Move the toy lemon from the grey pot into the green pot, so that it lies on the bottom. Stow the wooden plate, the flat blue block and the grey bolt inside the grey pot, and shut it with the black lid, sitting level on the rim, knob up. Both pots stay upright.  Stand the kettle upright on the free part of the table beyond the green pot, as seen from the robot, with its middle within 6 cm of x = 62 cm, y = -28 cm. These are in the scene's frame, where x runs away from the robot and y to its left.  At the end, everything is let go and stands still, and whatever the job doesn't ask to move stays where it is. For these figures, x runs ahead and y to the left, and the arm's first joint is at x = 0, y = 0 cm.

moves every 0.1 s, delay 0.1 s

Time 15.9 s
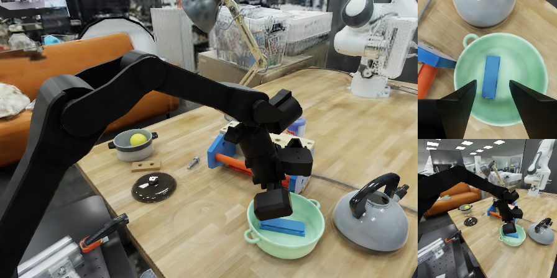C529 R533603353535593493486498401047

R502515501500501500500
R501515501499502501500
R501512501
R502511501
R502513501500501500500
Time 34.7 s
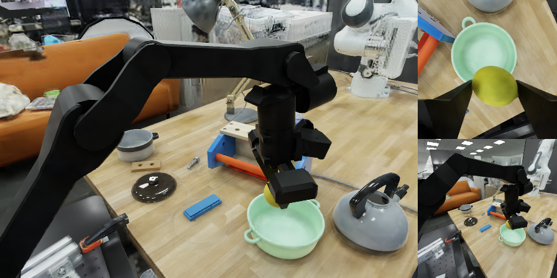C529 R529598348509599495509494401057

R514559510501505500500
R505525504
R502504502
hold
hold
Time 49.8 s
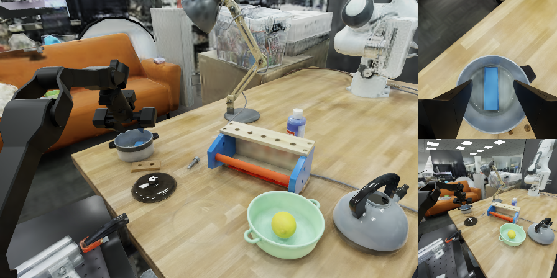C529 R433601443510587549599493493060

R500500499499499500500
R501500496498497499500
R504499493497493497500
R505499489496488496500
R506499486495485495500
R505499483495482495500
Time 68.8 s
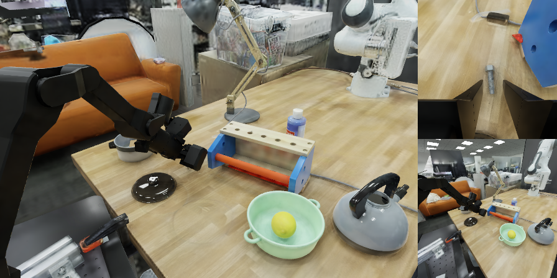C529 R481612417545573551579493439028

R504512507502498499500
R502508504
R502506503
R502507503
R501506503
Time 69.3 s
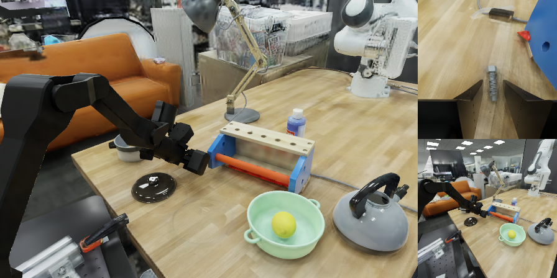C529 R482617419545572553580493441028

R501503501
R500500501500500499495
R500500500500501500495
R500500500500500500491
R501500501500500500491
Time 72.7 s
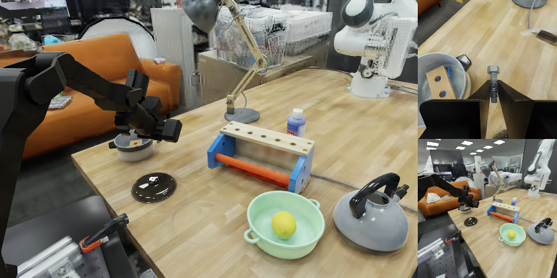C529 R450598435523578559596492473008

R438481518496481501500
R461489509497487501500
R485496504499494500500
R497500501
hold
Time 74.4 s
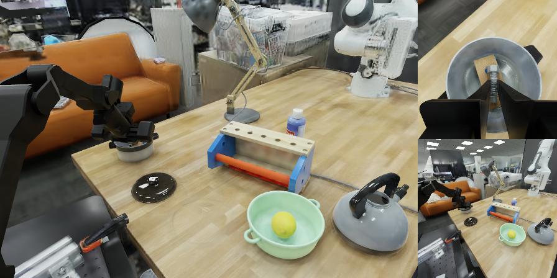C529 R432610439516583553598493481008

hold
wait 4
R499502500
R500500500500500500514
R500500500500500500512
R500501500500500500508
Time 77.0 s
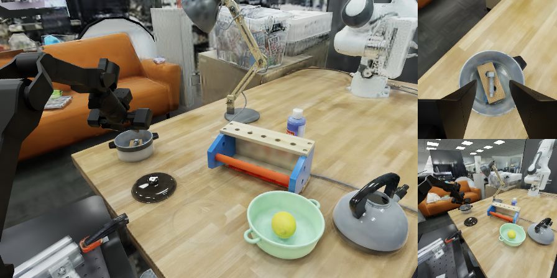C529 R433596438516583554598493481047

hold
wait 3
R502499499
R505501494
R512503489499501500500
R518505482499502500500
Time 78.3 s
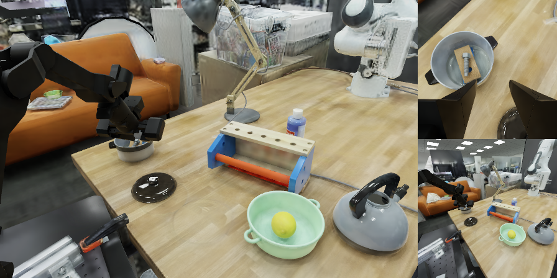C529 R446600420519583552597493476047

R520511455500504500500
R517512455500503500500
R514512456499503500500
R510512460499502500500
R507510466500503500500
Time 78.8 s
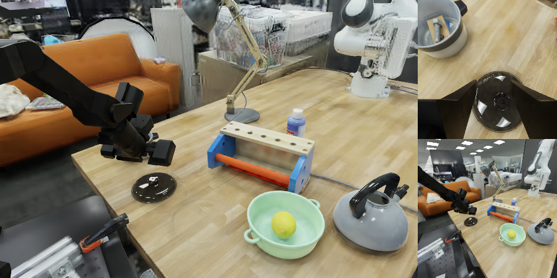C529 R455605398522584550595493471047

R504507474
R502504485
R501501494
hold
hold
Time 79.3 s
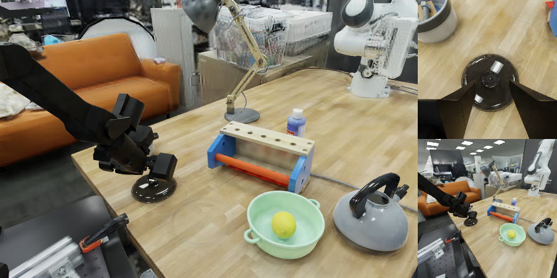C529 R456606392522583550595493469047

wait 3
R501506502
R500511505
R501513505
R500511505
R500507504
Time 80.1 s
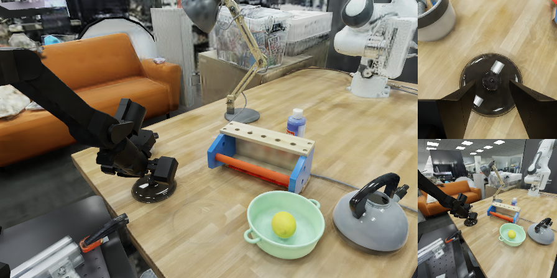C529 R456611393522584550595493469047

R500507503
R501508503
R500506502
R500503501
hold
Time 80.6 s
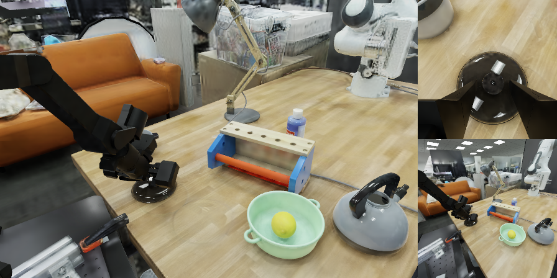C529 R456613394522584550595493470047

R500501501500500500495
R499500501500499500495
R500500500500500500491
R500500500500500500491
R500500500500500500495
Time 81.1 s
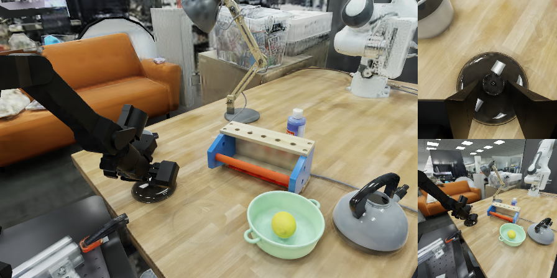C529 R456614394522584550595493470030

R500500500500500500491
R500500500500500500491
R500500500500500500491
R500500500500500500491
R500500500500500500495
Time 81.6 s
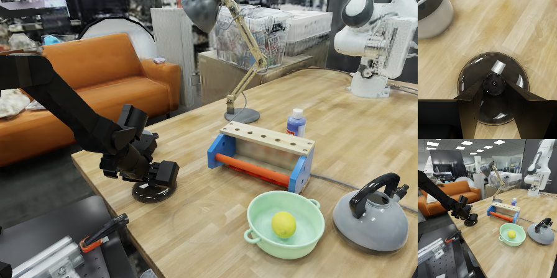C529 R456614394522584550595493470028

R500500500500500500495
R499495498500500500495
R499488497500500500505
R498486495
R498486495
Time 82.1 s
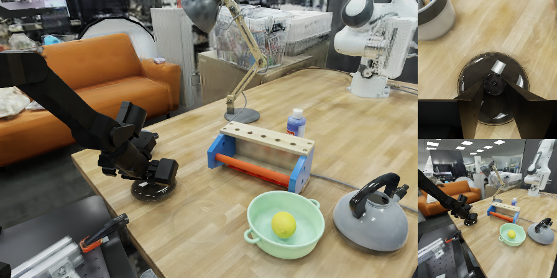C529 R456610393522584550595493470028

R499486495
R499490496
R500496498
hold
hold
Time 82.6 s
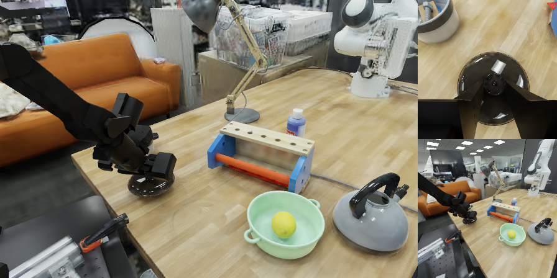C529 R455606392522584550595493470028

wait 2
R498498504
R495493513500498500500
R490487525501496500500
R486481534501494500500
R480477540500493500500
R475474543500491500500
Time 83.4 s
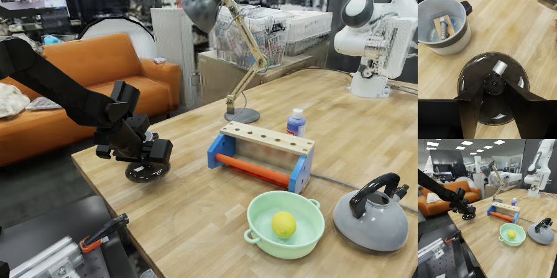C529 R449598407518583552597493478028

R471472542500491500500
R469472539500491500500
R469474533500492500500
R472478526501494500500
R478483518500495500500
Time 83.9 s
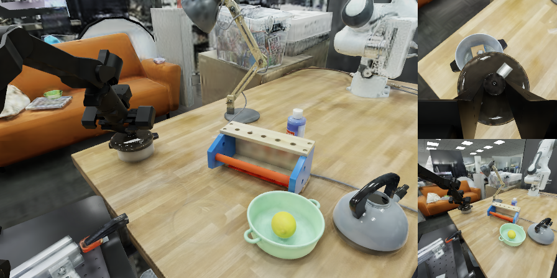C529 R435587423511583554599493491028

R486490511500497500500
R495496504
hold
hold
hold
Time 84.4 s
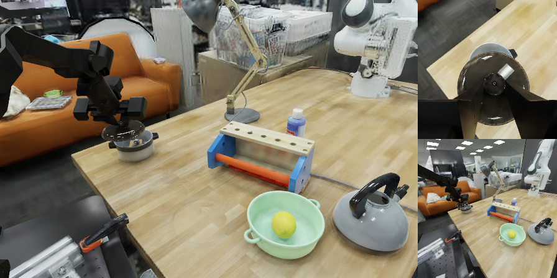C529 R431585425509583555600493493028

hold
R500503505
R501511518
R502521531
R502528537500499500500
R500529533
R501521521
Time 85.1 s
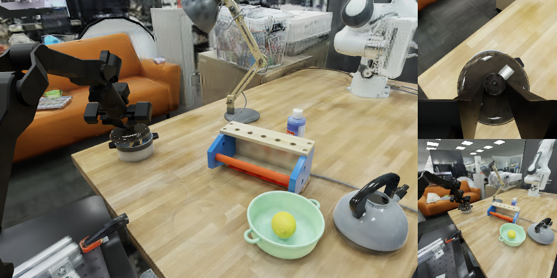C529 R432595438509583555600493494028

R500510509
R500502502
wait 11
R500501501
R500505501
R501503500501499500519
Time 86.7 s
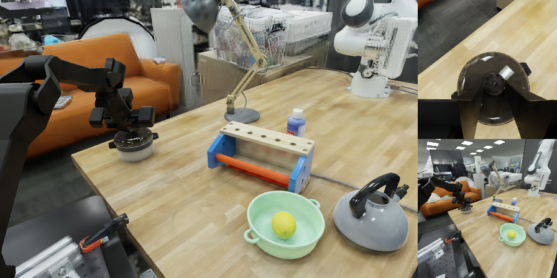C529 R432598441509583555600493494028

R500502500500499500519
R500501500500500500511
hold
hold
hold
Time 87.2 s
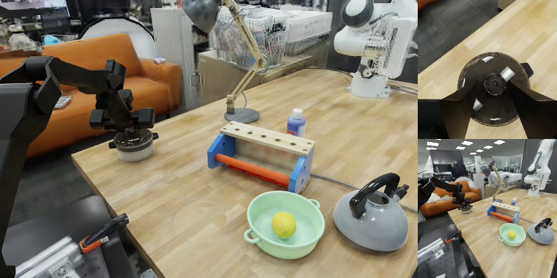C529 R432599441508583555600493495044

hold
R500496497
R499489494
R499487493
R500488494
R500488494500500500536
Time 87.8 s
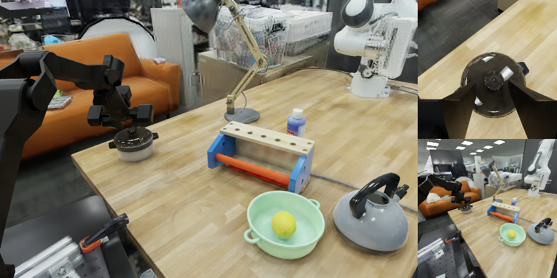C529 R432594438508583555600493495051

R500487493500500500536
R500486493500500500521
R500486494
R499487494
R500486493
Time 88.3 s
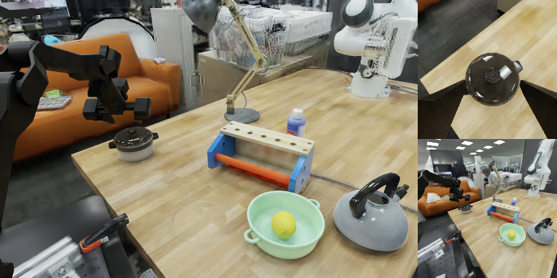C529 R432588435508583555600493495079

R500486493
R500487493
R500492496
R499497499
hold
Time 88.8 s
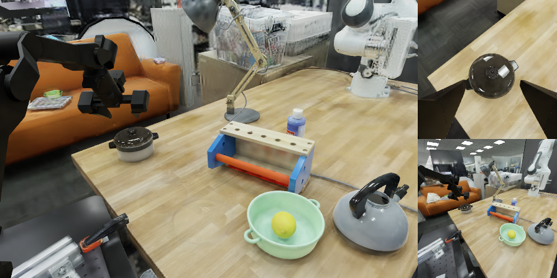C529 R432583433508583555600493495079

hold
hold
hold
hold
hold
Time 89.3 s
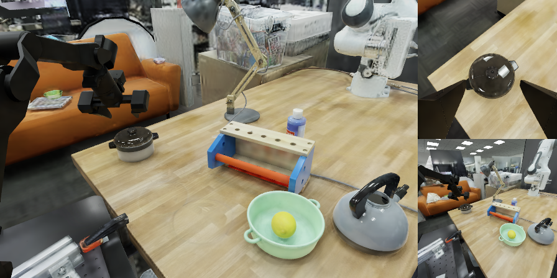C529 R432582433508583555600493495079

hold
hold
hold
hold
hold
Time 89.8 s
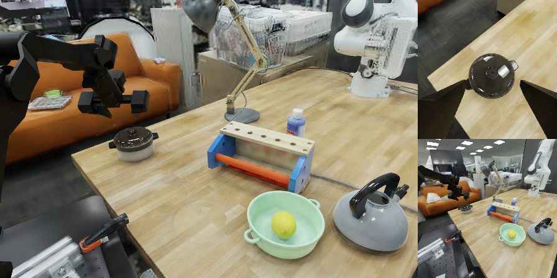C529 R432583433508583555600493495079

hold
hold
hold
hold
hold
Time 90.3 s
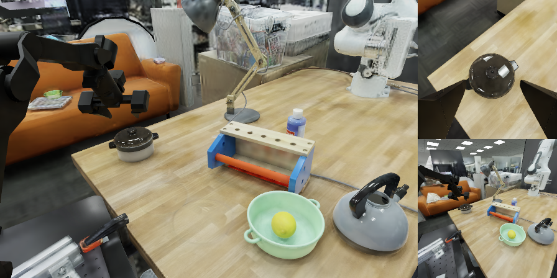C529 R432583433508583555600493495079

done
